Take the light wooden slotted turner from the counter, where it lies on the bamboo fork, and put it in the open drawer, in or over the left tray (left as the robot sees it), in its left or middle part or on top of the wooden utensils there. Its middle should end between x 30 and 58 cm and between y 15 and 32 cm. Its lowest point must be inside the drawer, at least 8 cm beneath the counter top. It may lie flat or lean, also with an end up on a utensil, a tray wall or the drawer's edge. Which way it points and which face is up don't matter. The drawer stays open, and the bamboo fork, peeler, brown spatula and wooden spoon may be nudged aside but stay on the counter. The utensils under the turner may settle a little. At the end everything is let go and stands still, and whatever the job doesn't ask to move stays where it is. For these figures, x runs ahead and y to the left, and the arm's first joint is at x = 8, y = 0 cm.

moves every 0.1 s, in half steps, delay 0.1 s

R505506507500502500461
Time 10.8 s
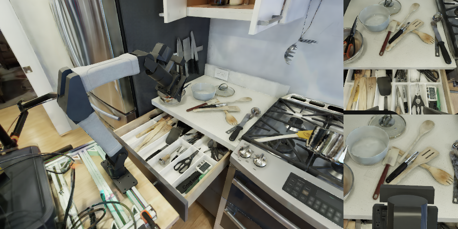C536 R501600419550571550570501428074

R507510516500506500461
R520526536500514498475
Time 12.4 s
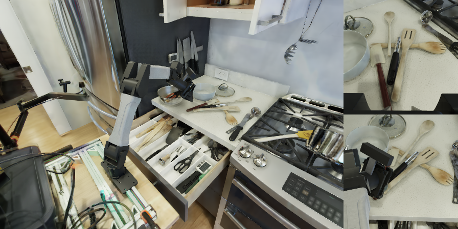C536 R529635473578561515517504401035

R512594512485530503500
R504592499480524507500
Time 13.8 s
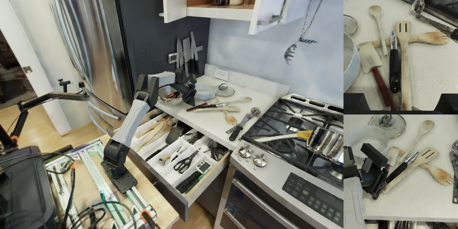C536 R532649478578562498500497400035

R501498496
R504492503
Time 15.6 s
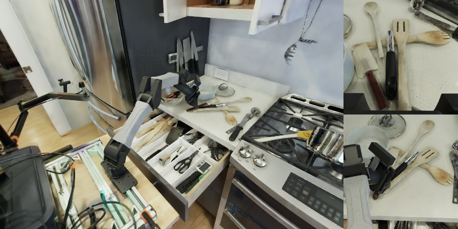C536 R538650477576565499499500400035

R499536492494494513500
R498536491493494515500
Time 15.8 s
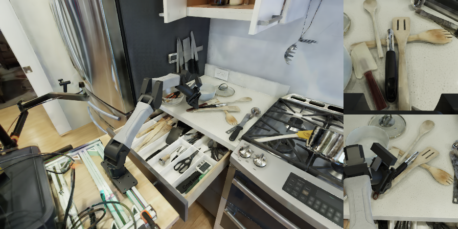C536 R538652477575566500500500400035

R500536490493494515500
R502536488493494515500
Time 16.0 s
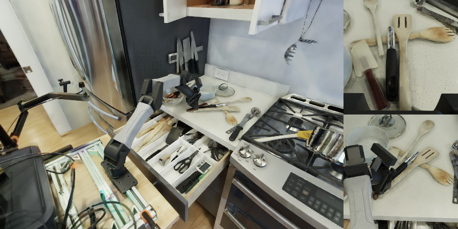C536 R538653478574567500500500400035

R501534484494494513500
R499528484492494511500
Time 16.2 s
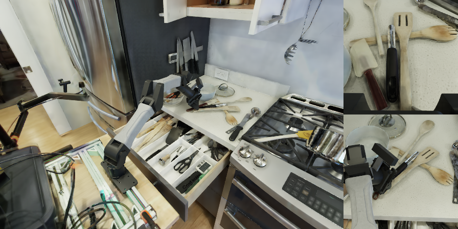C536 R539654478573568500500500400035

R497526485492494511500
R494526487494496509500
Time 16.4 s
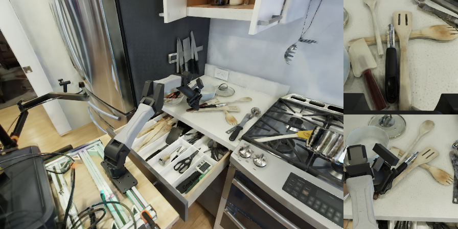C536 R539654477573568500501500400035

R496524487494496509500
R496526487494496509500
R496524487494496509500
R494524487494496509500
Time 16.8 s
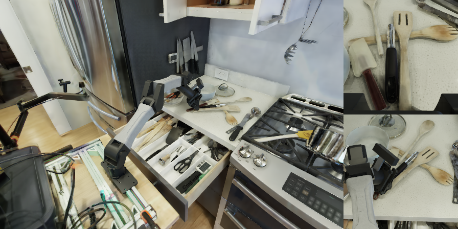C536 R539654477573568501501499400035

R496524487494496509500
R496522487495498507500
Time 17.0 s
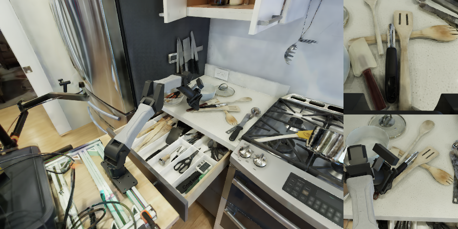C536 R539654477573568501502499400035

R496522487495500507500
R496522487495500507500
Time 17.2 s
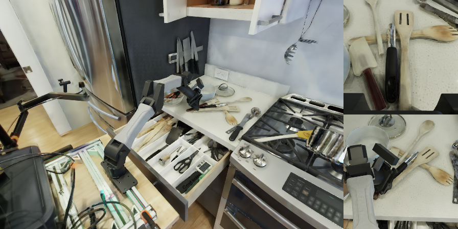C536 R539654477573568501502499400035

R496522487495500507500
R496520487495500507500
R496520487495500507500
R496520487497500508500
R496520487497500508500
R496520487495500507500
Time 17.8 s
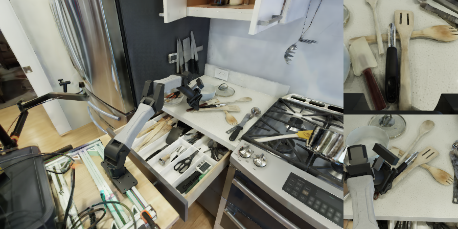C536 R539654477573569501503499400035

R496522487495500505500
R496520487495500505500
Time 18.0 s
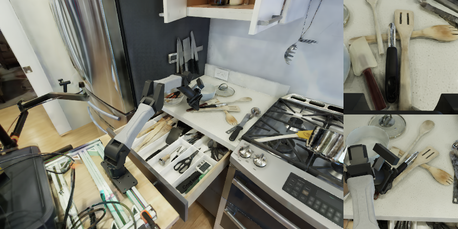C536 R539654477572569501503499400035

R496520487495500505500
R496520487495500505500
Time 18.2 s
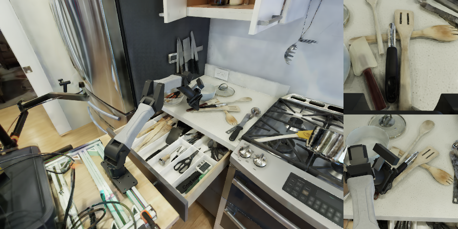C536 R539654477572569502503499400035

R496522487495500505500
R497508483495500505500
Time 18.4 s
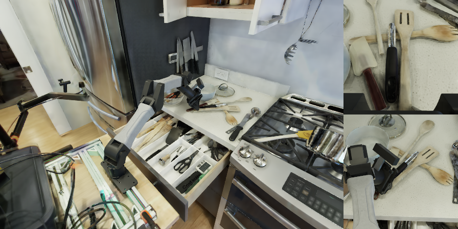C536 R539654477573569502503499400035

R498494479495502505500
R498494479495502505500
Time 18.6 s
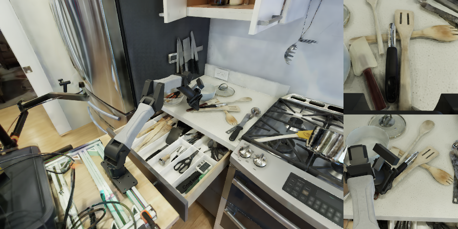C536 R539654477572569502503499400035

R498494479495502505500
R497500481493502505500
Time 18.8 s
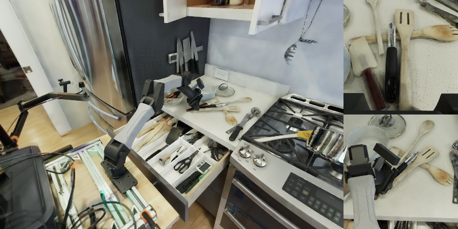C536 R539654477572569502503500400035

R497506481493502505500
R497508481493502505500
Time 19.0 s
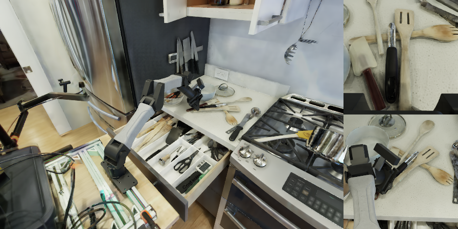C536 R539654477572570502503500400035

R495514483493502503500
R497520483493502503500
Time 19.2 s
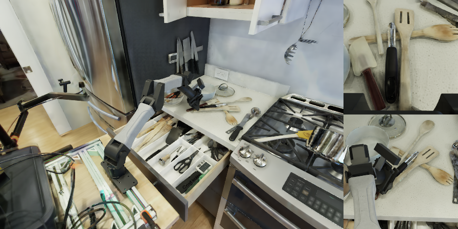C536 R539654477572570502503500400035

R497522483493502503500
R495522485493502505500
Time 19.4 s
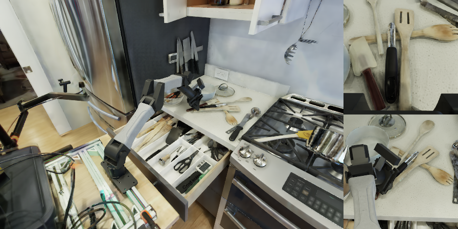C536 R539654477572570503503501400035

R495522485493502505500
R495522485493502505500
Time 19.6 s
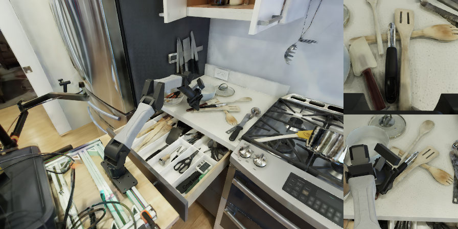C536 R539654477572570503503501400035

R497522483493502505500
R497522485493502505500
R497522483491502504500
R497520483491502502500
R497520483491502502500
R497522483493502505500
R495522485493502505500
R495522485493502505500
R497520485493502505500
R497520485493502505500
R497520485493502505500
R495504485493502505500
R495488483493502505500
R495484483493500503500
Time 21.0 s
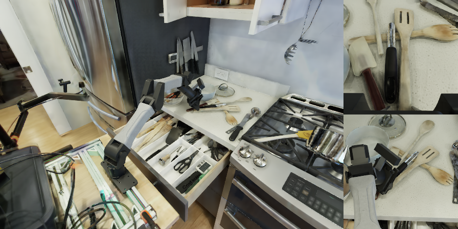C536 R538656475570572500503498400035

R501470496
R502458509505500493500
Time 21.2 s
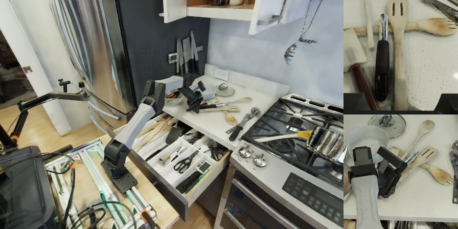C536 R538657473568573499503495400035

R502458509505500493500
R502458509505500493500
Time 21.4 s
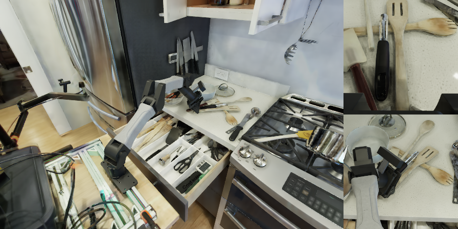C536 R538657473568573498503495400035

R502458509505500493500
R502458509505500493500
R502460509505500493500
R502460509505500493500
R502462509505500493500
R504462509505500493500
R504464511505500493500
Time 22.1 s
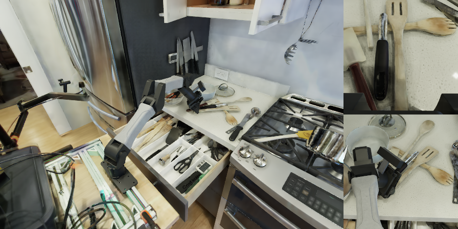C536 R538657473568573498503495400035

R506468511505500493500
R506474511505500495500
